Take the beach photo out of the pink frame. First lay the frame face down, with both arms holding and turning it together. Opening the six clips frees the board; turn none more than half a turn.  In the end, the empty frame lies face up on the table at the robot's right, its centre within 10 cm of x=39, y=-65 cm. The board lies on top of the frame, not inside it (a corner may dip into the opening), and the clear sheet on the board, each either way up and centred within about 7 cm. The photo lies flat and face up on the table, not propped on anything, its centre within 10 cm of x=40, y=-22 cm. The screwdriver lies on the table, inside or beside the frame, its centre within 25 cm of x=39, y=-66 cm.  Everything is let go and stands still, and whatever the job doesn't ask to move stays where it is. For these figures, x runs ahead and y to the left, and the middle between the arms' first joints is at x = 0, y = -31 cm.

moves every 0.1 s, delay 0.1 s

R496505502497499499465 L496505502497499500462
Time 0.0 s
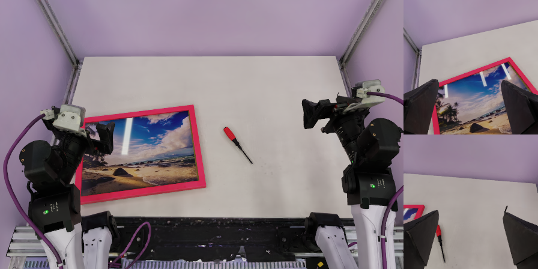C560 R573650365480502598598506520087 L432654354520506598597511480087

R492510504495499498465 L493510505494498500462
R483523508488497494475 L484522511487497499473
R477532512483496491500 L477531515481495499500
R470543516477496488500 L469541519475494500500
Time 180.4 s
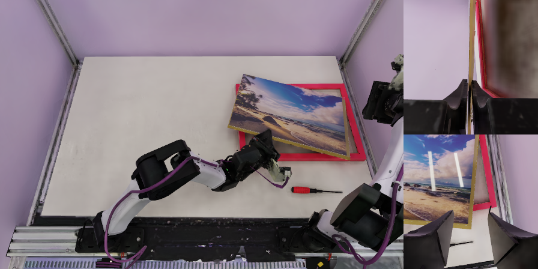C560 R620676372512569571599501483046 L556714377575515565492599485006

L502467502508500487495
L501473501506500489495
L501478501504500490495
L500484500502500493495
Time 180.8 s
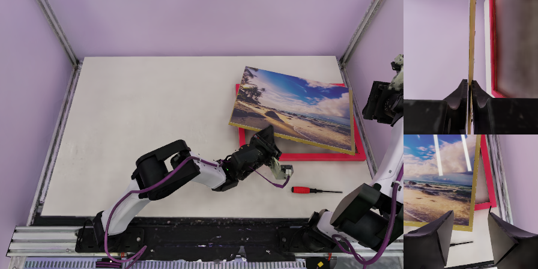C560 R620676372512569571599501483046 L557709378575508565498600491006

L500490500501500495495
L500494500500500497495
L500497500
hold
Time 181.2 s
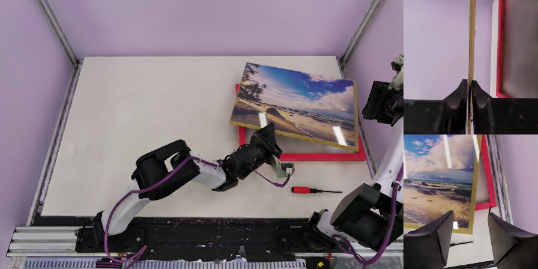C560 R620676372512569571599501483046 L557706378575503566503600493006

hold
hold
L500504499498501500495
L500507499497501500495
L499516498494502502495
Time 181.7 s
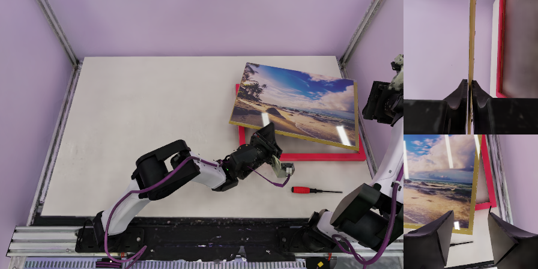C560 R620676372512569571599501483046 L557706378575503566503600492006

L499524498492502503495
L498532498491502504495
L498541498490502506495
L498544497490503507495
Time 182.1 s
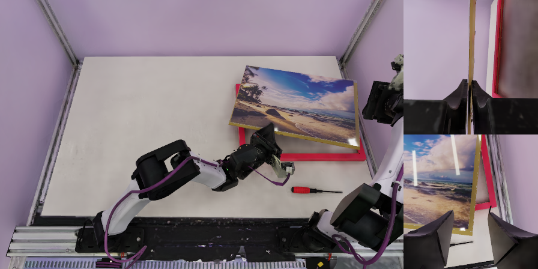C560 R620676372512569571599500483046 L557707378575503566506599488006

L498546497491503508495
L498542497492503509495
L498536496493503510495
L498530496493503513540
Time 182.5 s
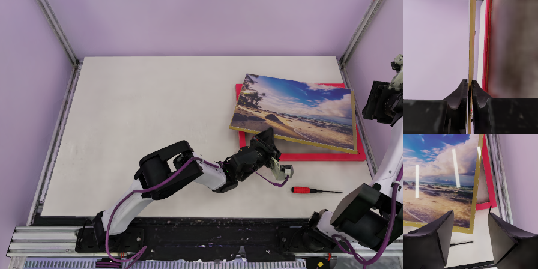C560 R620676372512569571599500483046 L557713377576508564504598483006

L498526496493503516540
L498526496491503521540
L498527495490504526519
L497525494489504530515
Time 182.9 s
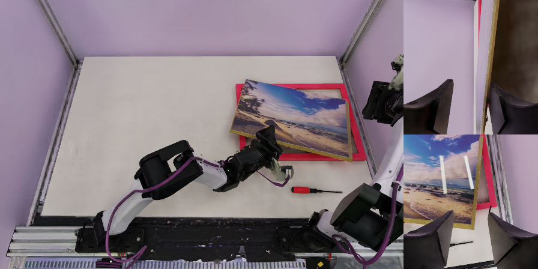C560 R620676372512569571599500483046 L558716377576514563498598480050

L495524492488504532507
L492529491487504533500
L489536490486504534500
L485545488484504534500
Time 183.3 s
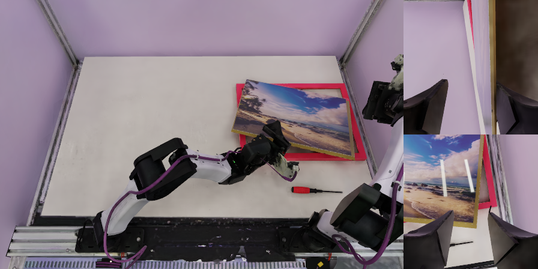C560 R620676372512569571599500483046 L561713378574528562484596476061

L483551486482504533500
L481553485481504532500
L480556484480503531500
L478559484480503531500
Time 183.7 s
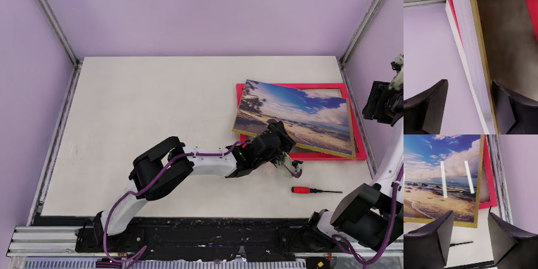C560 R620676372512569571599500483046 L562715378569544557469590469061

L476564483479502531500
L474567484481501528500
L472569483483501525500
L471565483485501523500
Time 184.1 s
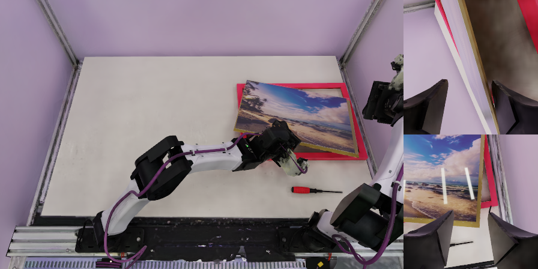C560 R620676372512569571599500483046 L564716377565555552459583463061

L472562484485501524500
L472561485483500526500
L471561485482500527500
L468560482482500527500
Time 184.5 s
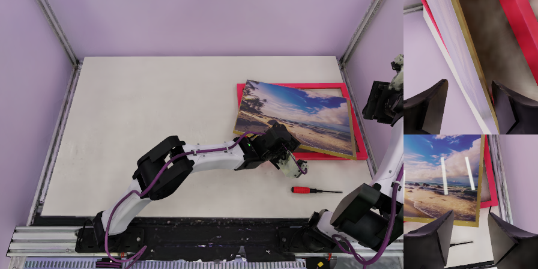C560 R620676372512569571599500483046 L564719377562561549454579460061

L463559478482500526500
L459558475483500525500
L457551474484500524500
L456541474485500524500
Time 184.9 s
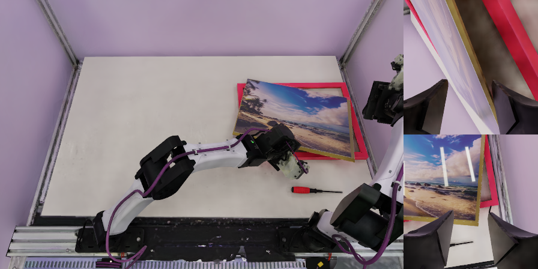C560 R620676372512569571599500483046 L562722374558568544449573455061

L455527476485500523500
L455512477486499523500
L459496480487499521500
L463482482488499519500
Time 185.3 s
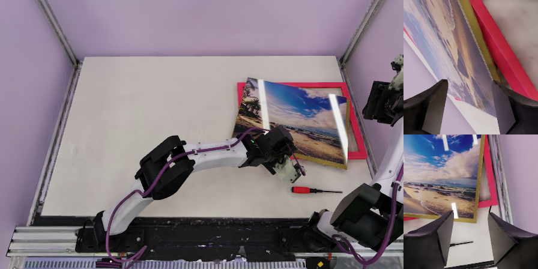C560 R620676372512569571599500483046 L559722372553574540443567452061

L462490482488499519500
L458508480487499521500
L456529479487499523500
L456539479487499523500
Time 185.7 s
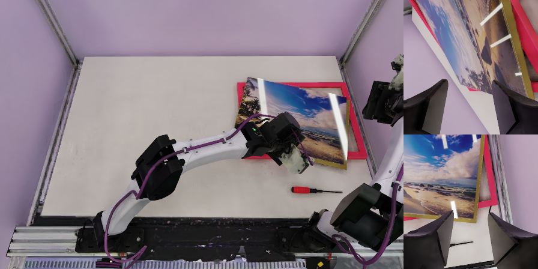C560 R620676372512569571599500483046 L560709373555573541445569453061

L459539480487499522500
L461537482488499520500
L462535482488499520500
L464534483489499519500
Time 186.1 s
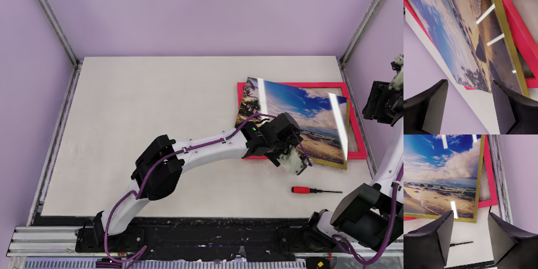C560 R620676372512569571599500483046 L559710372553575540443566452061

L465533483489499518500
L469530484490499517500
L472527485491500515500
L476523487493500513500
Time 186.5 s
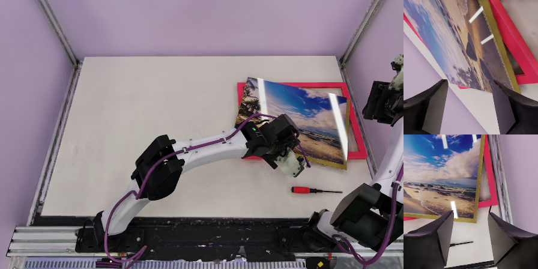C560 R620676372512569571599500483046 L555713370547580537439560448061

L480519490494500511500
L484513492496500509500
L489507495497500506500
L493504497499500504500
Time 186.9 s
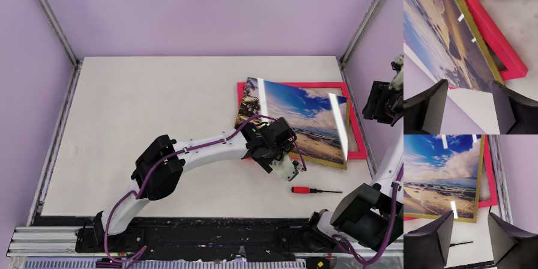C560 R620676372512569571599500483046 L551717368541585534435553446061

L497502499
hold
hold
L501499502
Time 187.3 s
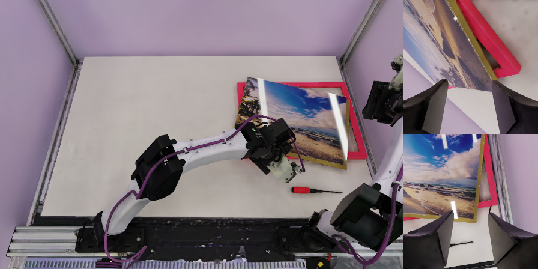C560 R620676372512569571599500483046 L550718367539586533434551445061

L501499502
L501499502
L501499502
L501499501
L501499501
L502499501
L501499501
R498504498499504502513 L498499502498496498495
R495509496499507505513 L496499502495492497495
R488520491497517512509 L488498503489482496500
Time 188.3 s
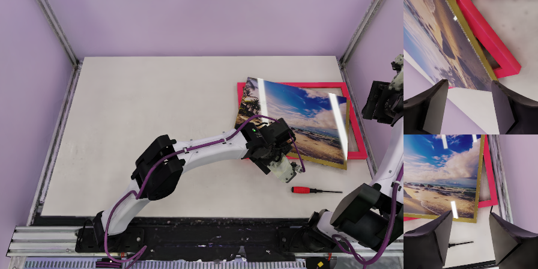C560 R620676372513569571598501482054 L550718367539586533434551444059

R482531486495524518500 L481497504484474494500
R474545480491534526500 L471496506478463493500
R472552477490542531500 L464501506472455492500
R470556475489547534500 L460504503468451492500
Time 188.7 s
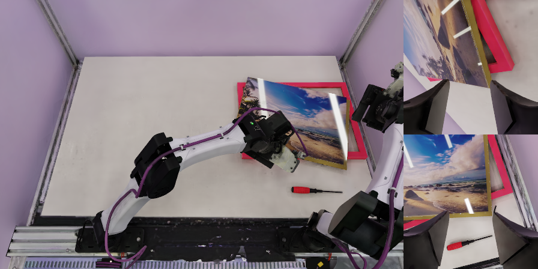C560 R614682369516573566591515462058 L545715370537587532453547425057

R469558473488550535500 L459507500466449492500
R469557472488552536500 L459512496464448492500
R468558471487552536500 L460514493463448493500
R468558471487551536500 L463516492465447492500
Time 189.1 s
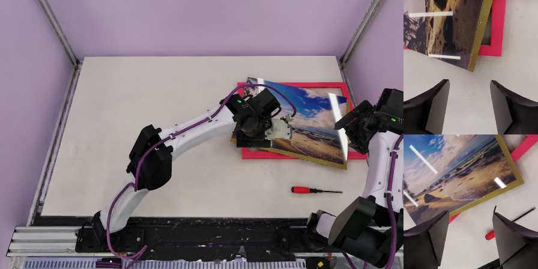C560 R604697363516583553559535427058 L534713374533591526500527404057

R468558471486549535500 L466515493467447491500
R472556477488542529500 L469516493470445491500
R477554483489536525500 L469516492471444491500
R484547492493525517500 L472509493475443490500
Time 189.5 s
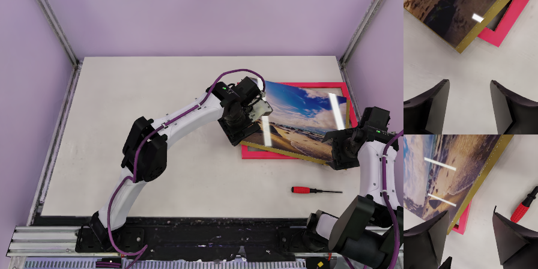C560 R596712357508592538511537408058 L522719374529595516551499414057

R491542499496516511500 L477501497479443488500
R494535501496509507500 L479499501481442487500
R495529501496505504500 L481500504482442487500
R495520498496502503500 L481504505482442488500
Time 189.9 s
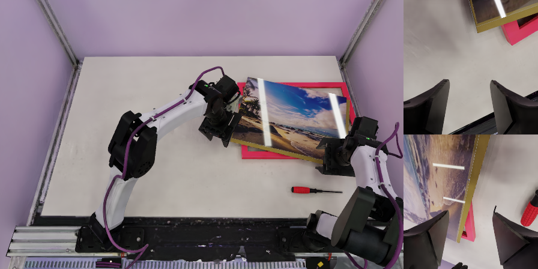C560 R594723358506593535491536407058 L511722374527595512590479462057

R495516494496501503500 L481506505482443488500
R495515490495501503500 L485508504484449489500
R495516487494501503500 L488509504486456490500
R494516486493500503500 L495507505490468492500
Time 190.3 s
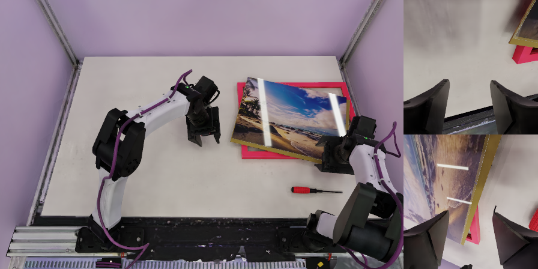C560 R594723360506592538491538408058 L504726374527596512595472509057

R494516486493500503500 L499507503493478493500
R494514487494500503500 L501503502496487495500
R496509490495500502500 L502501500497493496500
R497504494497500502500 L501497500498496497500
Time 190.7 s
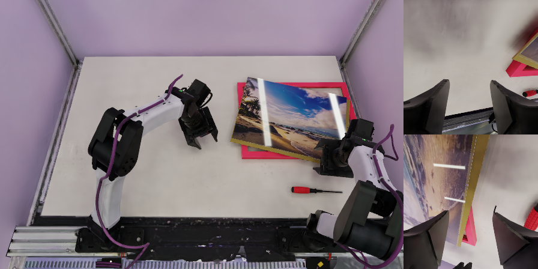C560 R593726358505594534490535407058 L503729375528595512590469531057

R498501497 L500497500499498497500
R499501498 L499497499
L498497498
L498497498
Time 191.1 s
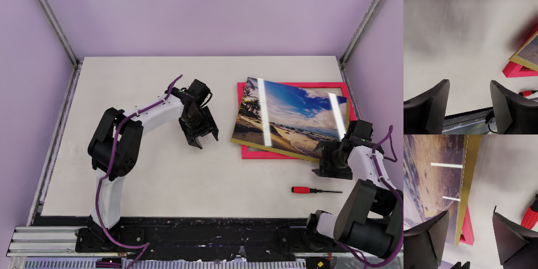C560 R593727357504595532490533406058 L503729376530595513588467533057

L499498498
hold
L499501498
L499502499
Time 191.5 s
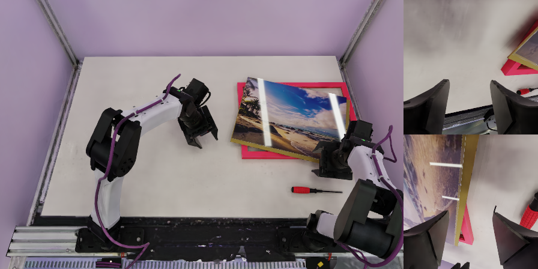C560 R592727356503595532490532406058 L503728376531594512588466534057

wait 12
R501499501
R502500502
R504502504500499499500
R506504507
R508505510501498499500
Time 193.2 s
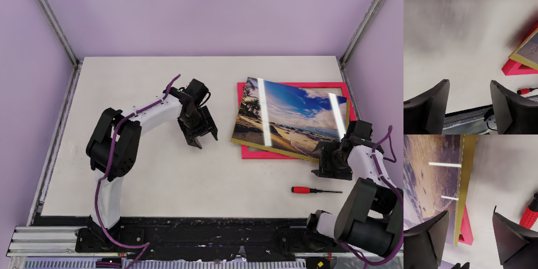C560 R592728356502595530490530405058 L503728376531594512588466534057

R511505513503497499500
R511505515503497498500
R510505515504496498500
R508505516504496498500
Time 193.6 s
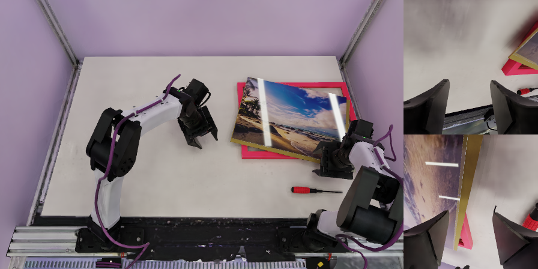C560 R594731358502596529491529405058 L503728376531594512588466534057

R507505515504497498500
R506506514504498498500
R505505513504499498500
R504503511504499498500
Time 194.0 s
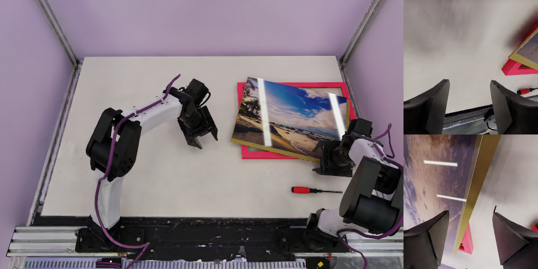C560 R596734360501596529493529405058 L503728376531594512588466534057

R503504510503499499500
R502506508
R501505507
R501505506
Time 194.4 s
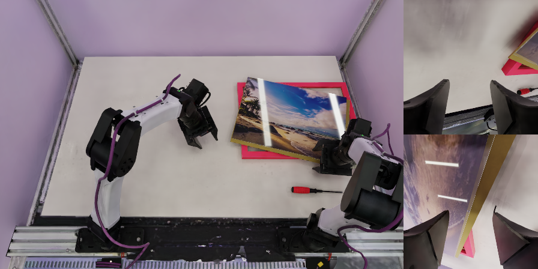C560 R596735362501595530493530405058 L503728376531594512588466534057

R501504506
R500505505
R500505503
R499503502
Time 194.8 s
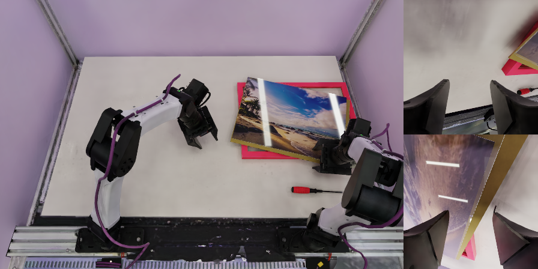C560 R597736363502595531493531405058 L503728375531594512588467534057

R499503501
R498503500
R498503500
R498503499
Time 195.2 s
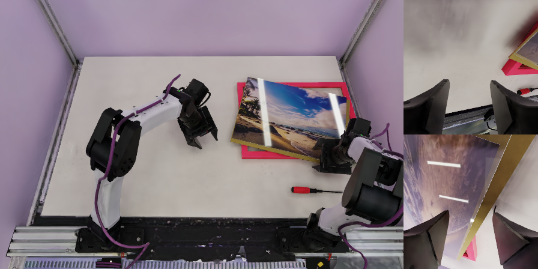C560 R597736364502595532493532406058 L503728375531594512588467534057

R498503498
R498504496
R498503496
R499502497
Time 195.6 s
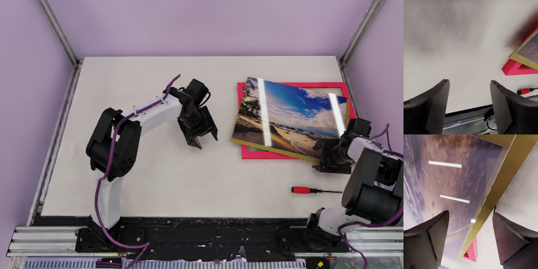C560 R597737365502594533493533406058 L503728375531594512588467534057

R499502496
R499502496
R499502496
R499502496
R499502496
R499502496
R499502497
R498501497
R497502494
R497502492499498500500
R496502486
R495503481497497501500
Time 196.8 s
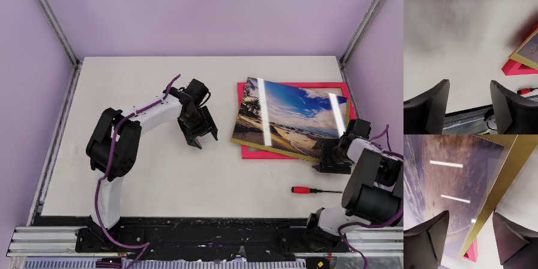C560 R597737365502594535495535407059 L503728375531594512588467534057

R495503475496498501488
R496503471496498501487
R497503467495499501490
R497504464494500501500
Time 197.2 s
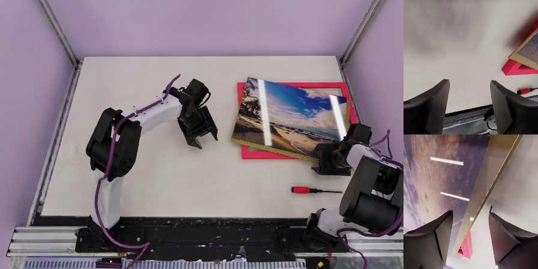C560 R596736361501593537496537407048 L503728375531594512588467534057

R498503467494501501500
R499503469494502501500
R499503472494502501500
R498502475493503501500
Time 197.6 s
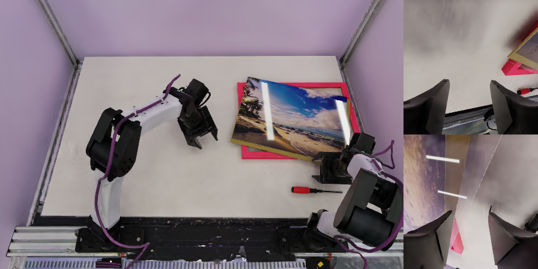C560 R595737354500593536496536407047 L503728375531594512588467534057

R499497485495502501500
R501493493497502500500
R504487505504501499493
R508480517510500497493
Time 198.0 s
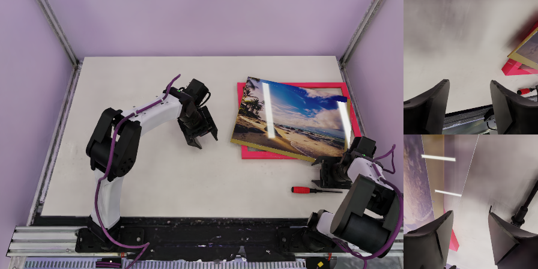C560 R593736349499594533495533406045 L503728375531594512588467534057

R509477522516500496495
R511475526520499495500
R512476526524500495500
R511479525526500495500
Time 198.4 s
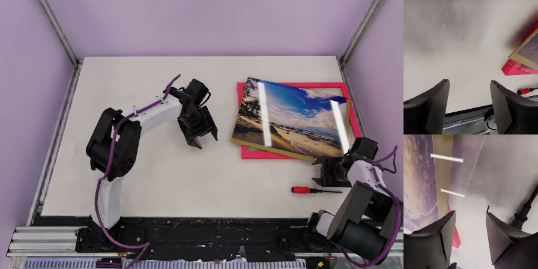C560 R594734351500591542496542409040 L503728375531594512588467534057

R511480524526500495492
R511479525527500495492
R513477528528500494494
R514475528529500493500
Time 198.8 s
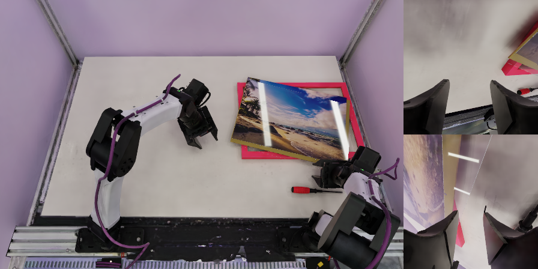C560 R594734352501583556495556417033 L503728375531594512588467534057

R514476527528500493500
R514476525527501493500
R514479523523501493500
R514481521521502494500
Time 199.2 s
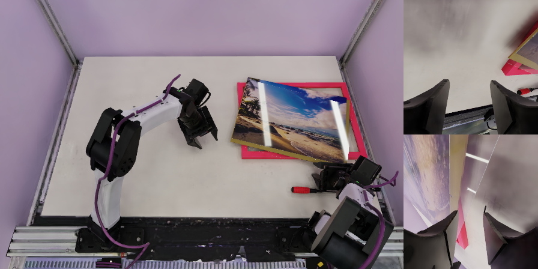C560 R595735353503575566496566425033 L503728375531594512588467534057

R512483520517502495500
R511486519514502497500
R510486517511502498500
R509486517510501498500
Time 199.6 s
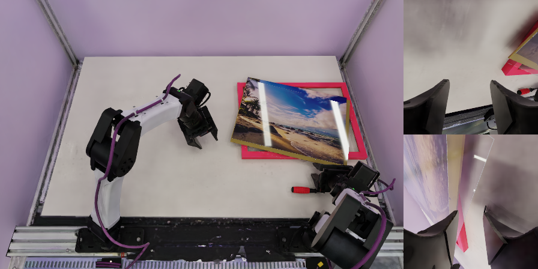C560 R595737354504570571496571430033 L503728375531594512588467534057

R507487516509501498500
R506488514508501498500
R505489512507501499467
R506490511505501499467
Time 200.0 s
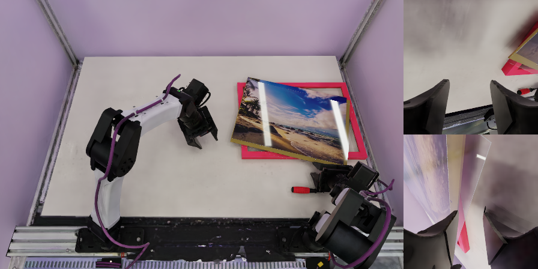C560 R595736356504568574495574433021 L503728375531594512588467534057

R505493508504501499479
R504498504500501499491
R504498504500501499491
R504498503500501499491
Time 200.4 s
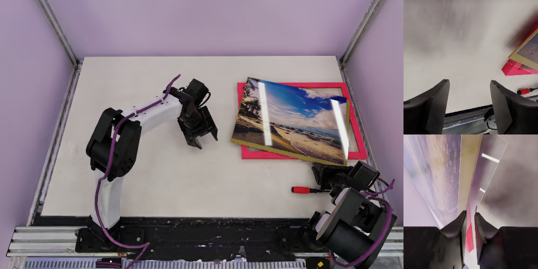C560 R595735357504565576495576435010 L503728375531594512588467534057

R504498503
R504498503
R504498503
R504498503
R504498503
R504497503
R504498503
R504497503
R504497503
R504498503
R504498502
R504498502
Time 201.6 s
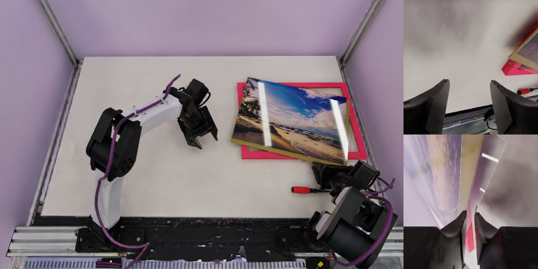C560 R595735357503566575495575434010 L503728375531594512588467534057

R503498501
R503498501
R503498501
R503498501
R503498501
R503498501
R502498501
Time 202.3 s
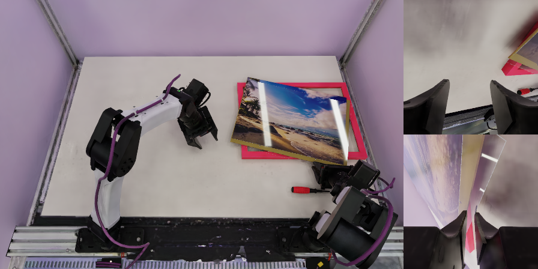C560 R596735357504566575495575434010 L503728375531594512588467534057

R502498501
R501499501
R500499501
R499499502
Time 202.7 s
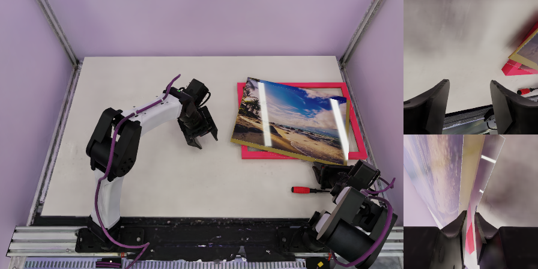C560 R596735357505566575495575434010 L503728375531594512588467534057

R499499502
hold
hold
hold
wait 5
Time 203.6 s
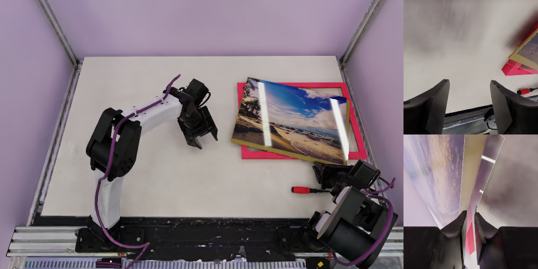C560 R596735358505566575495575434010 L503728375531594512588467534057

R500497500502500500491
R499495501503500500492
R499489501506500500492
R499484502508500500492
R499476502512500500492
R497473502513499501492
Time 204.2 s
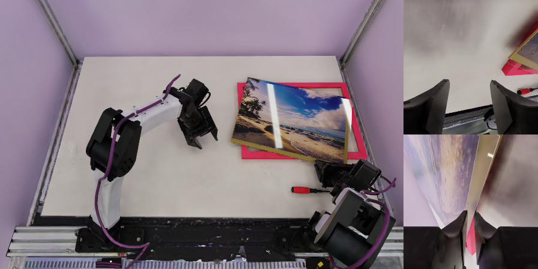C560 R598731359508561579498579439008 L503728375531594512588467534057

R494469501515498503493
R492468501515498504494
R491465501516497506495
R490463502516497506500
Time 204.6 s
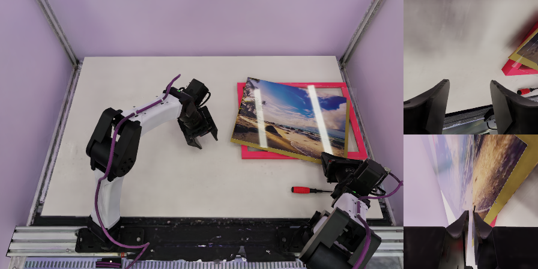C560 R600721361511549587501587451005 L503728375531594512588467534057

R491461503516497507497
R492458505516496506497
R495456508515496506498
R498451510515496505498
